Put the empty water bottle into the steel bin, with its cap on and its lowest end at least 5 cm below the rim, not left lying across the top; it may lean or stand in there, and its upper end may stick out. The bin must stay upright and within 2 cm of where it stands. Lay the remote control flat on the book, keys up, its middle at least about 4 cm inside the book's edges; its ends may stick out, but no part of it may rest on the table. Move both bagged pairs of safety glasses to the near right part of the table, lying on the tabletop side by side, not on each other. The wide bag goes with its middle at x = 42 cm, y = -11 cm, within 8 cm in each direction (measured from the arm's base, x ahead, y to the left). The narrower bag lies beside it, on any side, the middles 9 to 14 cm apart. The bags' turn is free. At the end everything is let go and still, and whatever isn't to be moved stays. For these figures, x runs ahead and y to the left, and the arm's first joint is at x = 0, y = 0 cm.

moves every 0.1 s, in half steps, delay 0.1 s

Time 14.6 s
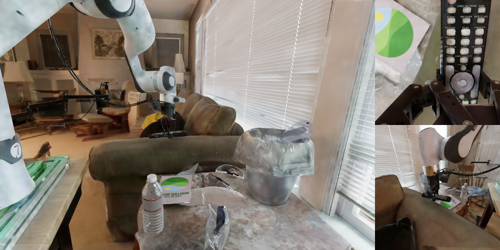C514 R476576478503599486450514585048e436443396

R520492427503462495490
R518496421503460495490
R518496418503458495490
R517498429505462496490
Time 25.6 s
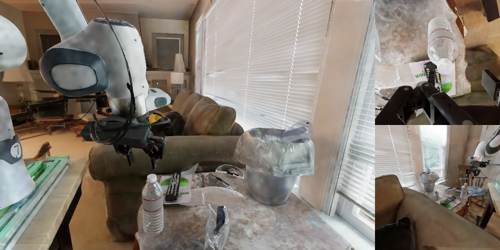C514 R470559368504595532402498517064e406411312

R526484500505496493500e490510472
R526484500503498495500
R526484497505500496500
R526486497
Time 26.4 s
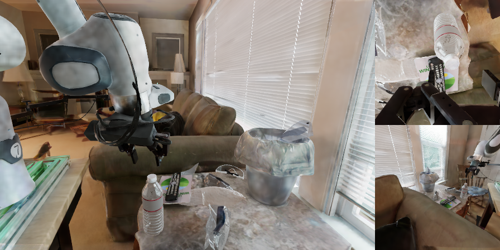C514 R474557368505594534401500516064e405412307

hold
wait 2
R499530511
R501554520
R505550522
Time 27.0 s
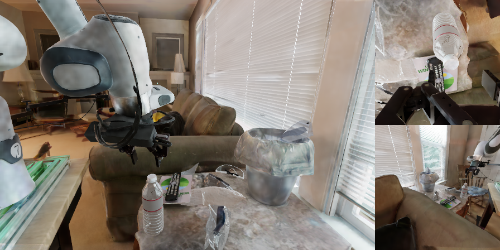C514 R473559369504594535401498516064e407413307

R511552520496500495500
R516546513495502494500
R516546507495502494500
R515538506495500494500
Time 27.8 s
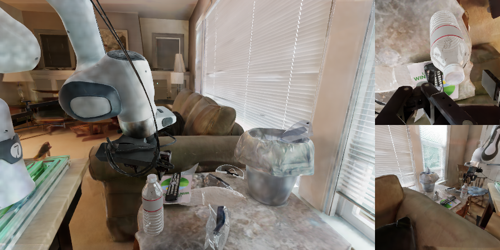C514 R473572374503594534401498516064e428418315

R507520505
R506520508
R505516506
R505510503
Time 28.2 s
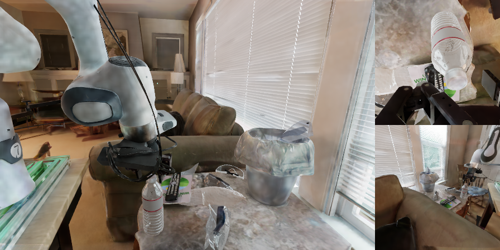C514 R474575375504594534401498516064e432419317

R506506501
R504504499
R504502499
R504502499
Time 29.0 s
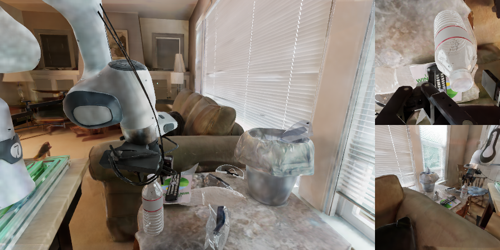C514 R475576375505594534401500516064e434420317

R494500499
hold
hold
hold
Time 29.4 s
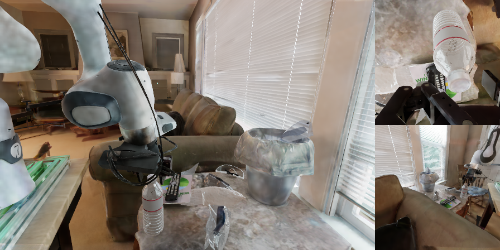C514 R474576375505594535401500516064e434420317

hold
hold
R502498499497500500460
R502498499497500500460
R502498499497500500460
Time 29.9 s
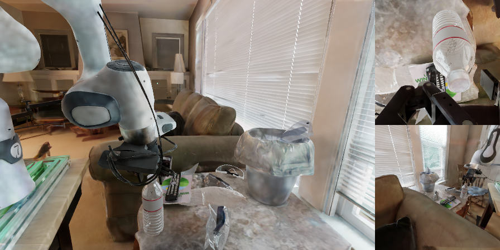C514 R474576375505594535401500516056e434420317

R502498496497500500460
R503498495497500500460
R503498495500500500466
R502498496500500500467
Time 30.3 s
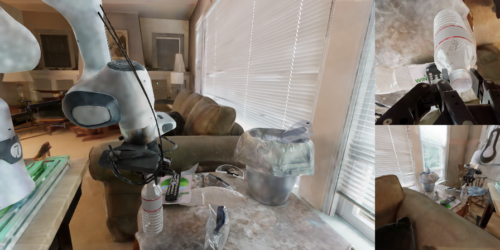C514 R474576375505594534401500516033e434420318

R500498497500500500467
R499498498500500500467
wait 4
R504468505
R509434508
R519396510
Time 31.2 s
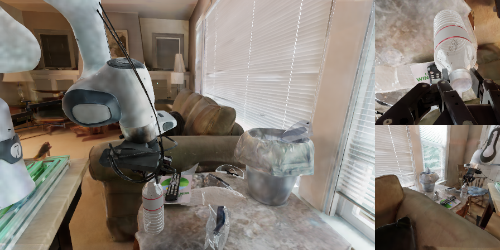C514 R475574376506593535401501516033e431419317

R524372504
R535364508494502502490e359456471
R550354516493502501490e373472465
R566360526497518500490e400480476
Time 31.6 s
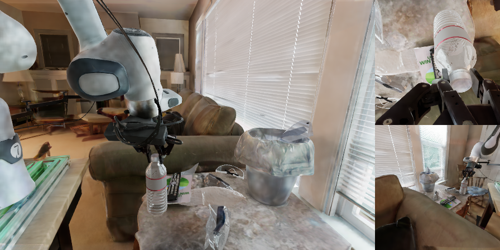C514 R477558379504594535401499515033e416413314

R584364532500534497490
R593378537503546495490
R592390543505552496490
R596402548506554498490
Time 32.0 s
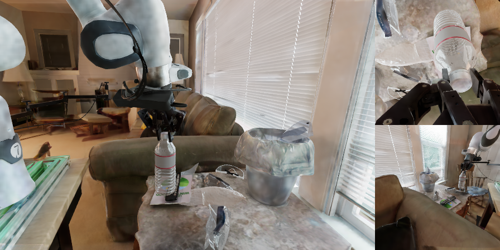C514 R486542383509594532405499530033e404409314

R602408548506556498490
R609412547505556496490
R613414549503556497490
R616416549503556497490
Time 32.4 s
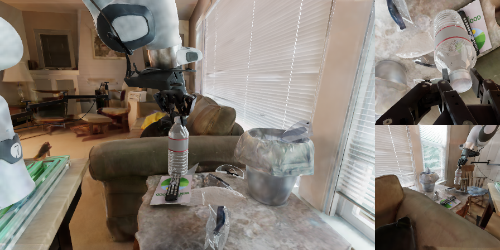C514 R496532389517594530416498554033e403407320

R617416551502556496490
R619414553502558496490
R619414553502558496490
R617416551502556496490
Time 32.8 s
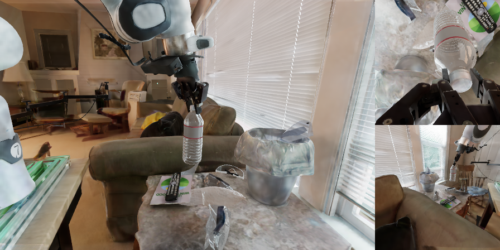C514 R508524396525594525434497575033e405405331

R616416549502554496490
R597428539502542496490
R598428541503542495490
R601426544505546496490
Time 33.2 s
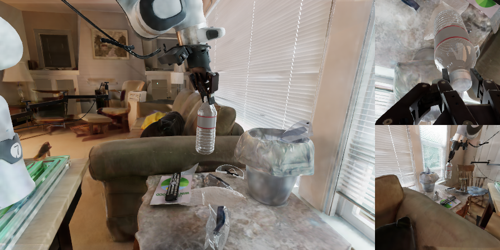C514 R519518402529594518453498588033e407405343

R590430540506538495490
R596428548505540493490
R600428552505542493490
R591432547505536493490
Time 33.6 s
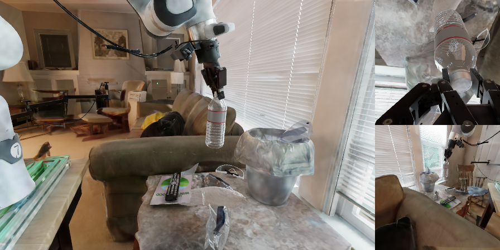C514 R528514406532594512471497596032e409406353

R599432554505538493490e515530607
R602430558505544493490e518540620
R593432553505536493490
R600430558501538492490
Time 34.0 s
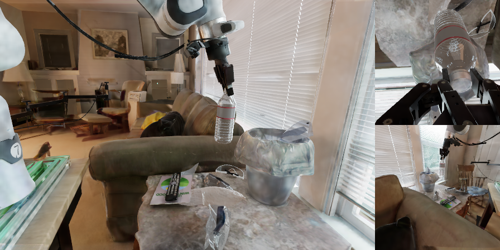C514 R537511411533594507490496599032e412409366

R604432560504542492490
R593434550504536492490
R603434553504538492490
R607436557504542492490
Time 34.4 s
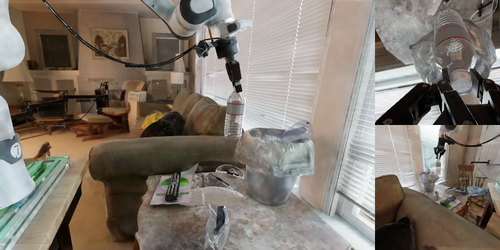C514 R546509417534594500508497600032e416416379

R594436552505536493490
R601438559506536492490
R602440564506538492490
R592438559506534492490e564582549
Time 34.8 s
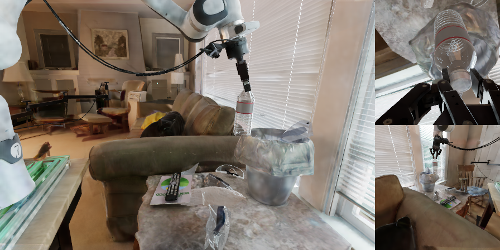C514 R556509421533594493527498596032e422426389

R591438560505532491490e569586539
R584440558505528491490
R577440556505526491490
R569442552505522491490
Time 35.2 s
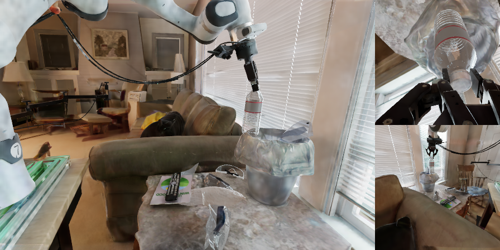C514 R565509425531594487543498590032e431437395

R558442548505516491490
R549442547508514491490
R543442545508512491490
R538440543509510492490
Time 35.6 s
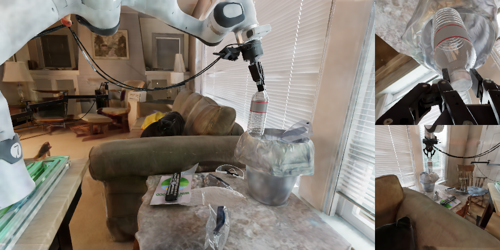C514 R571509428531594483551499586032e438445396

R537440545509508492490
R536440543509508492490
R536440543510508490490
R529440541510506490490
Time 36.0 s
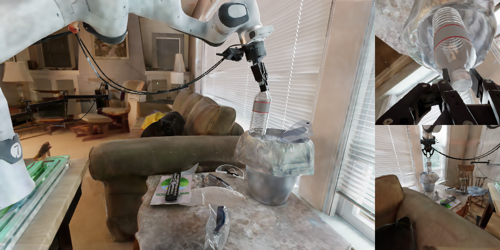C514 R574509429529594481556499583032e443451395

R522440539510502490490
R516430536508500491490
R512420534508500491490
R511414532510498490490
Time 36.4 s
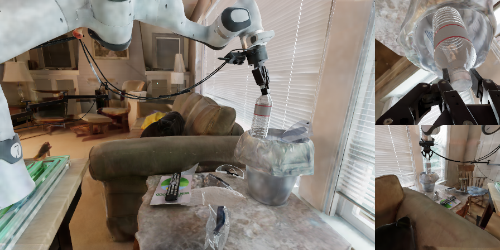C514 R576512430529594481558499582032e447455394

R511414530510498490490
R509422526508498491490
R502438522506498495490
R499460514
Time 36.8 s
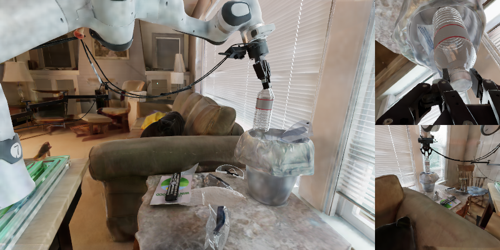C514 R577505433532593483558495582032e448456392

R499484506
hold
R500508497
R500510497
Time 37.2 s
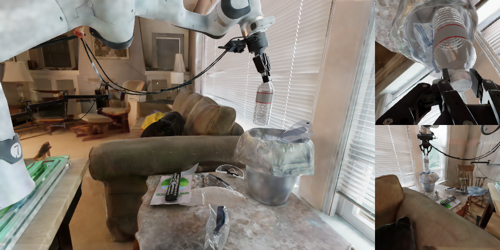C514 R577500434533593485557493582032e448455391

R502510499
R502508499
R502506499
hold
hold
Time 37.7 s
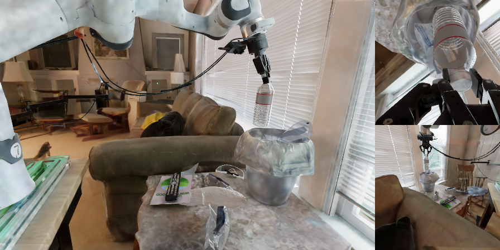C514 R577502434532593485557494582032e448455391

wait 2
R504528505
R508558506
R508562506
R508578506
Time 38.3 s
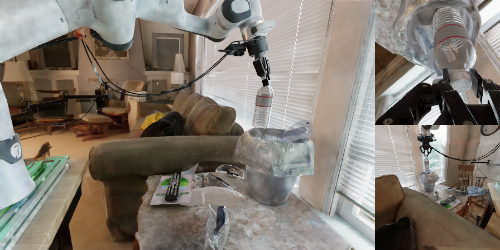C514 R577505434531594484557494582032e448456392

R505584509
R502584509
R499590508
R499592506
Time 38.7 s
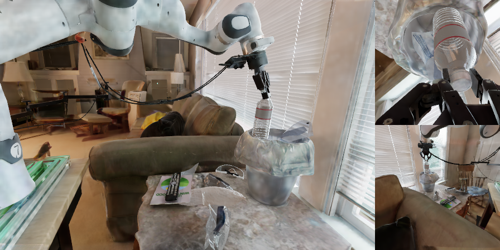C514 R578518434531594484557495582032e448459394

R498588504
R498590504
R498592504
R498588507e488532523
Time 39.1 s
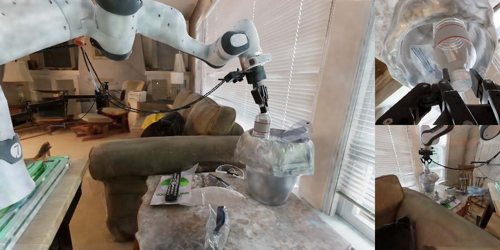C514 R578532434531594484558495582031e447463396

R501590504e495540519
R505590503
R507576502
R510578500500496497490
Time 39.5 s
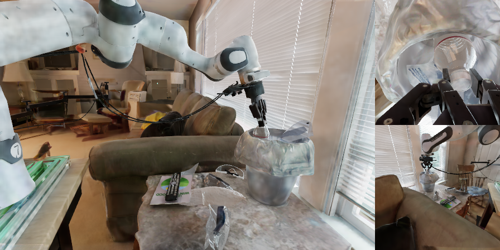C514 R578546434531594485559494581031e448469398

R513576497
R516562497
R519558498503496500490
R520548502504496502490
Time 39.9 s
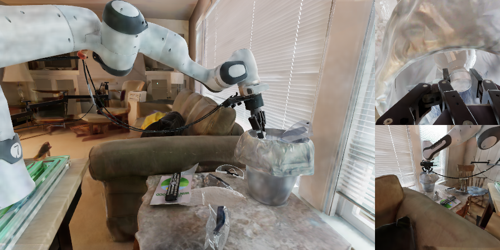C514 R578557432530594484559495581031e449474398

R522542505506494501490
R519530508506494501490
R518526509504494502490
R515522511503494500490
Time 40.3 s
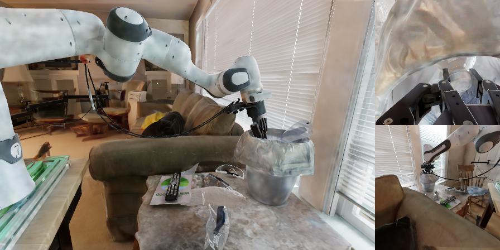C514 R580563430529595486559494580031e452479396

R512520511503494500490
R508522509504494502490
R508520509503496503490
R509520508
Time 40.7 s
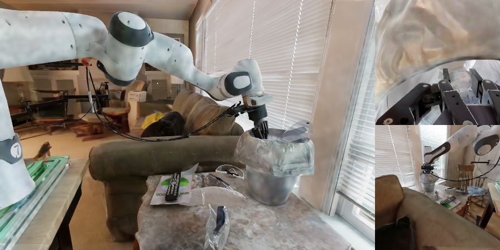C514 R581567430528595487559494581031e454482394

R508516506
R506510508
R502506509
R499502511
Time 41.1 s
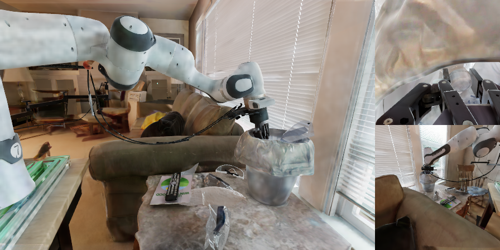C514 R582569429528595487558494581031e455485392

R499500511
R499498511
R501500507
hold
